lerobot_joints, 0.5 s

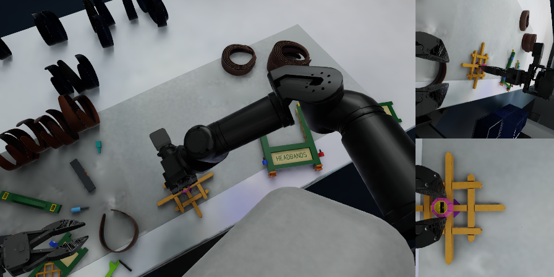R joints -79 -18 110 -94 -156 10 -65, 347 16 47, 0 0 -100, 6 -100 0, 31. L joints -3 68 -21 -79 45 -9 -83, 333 313 159, -4 -91 -41, -97 -6 23, 34. Camera 165 21 872, 34 -17 -93, -44 -90 0
{"right_j1.pos": -78.9, "right_j2.pos": -17.9, "right_j3.pos": 110.1, "right_j4.pos": -93.8, "right_j5.pos": -156.4, "right_j6.pos": 10.0, "right_j7.pos": -65.2, "right_grip.pos": 34, "left_j1.pos": -2.7, "left_j2.pos": 67.5, "left_j3.pos": -21.0, "left_j4.pos": -78.7, "left_j5.pos": 44.5, "left_j6.pos": -9.5, "left_j7.pos": -83.5, "left_grip.pos": 37}

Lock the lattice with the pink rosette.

{"right_j1.pos": -76.6, "right_j2.pos": -17.8, "right_j3.pos": 108.8, "right_j4.pos": -92.2, "right_j5.pos": -154.3, "right_j6.pos": 11.3, "right_j7.pos": -65.4, "right_grip.pos": 0, "left_j1.pos": -2.7, "left_j2.pos": 67.5, "left_j3.pos": -21.0, "left_j4.pos": -78.7, "left_j5.pos": 44.5, "left_j6.pos": -9.5, "left_j7.pos": -83.5, "left_grip.pos": 37}
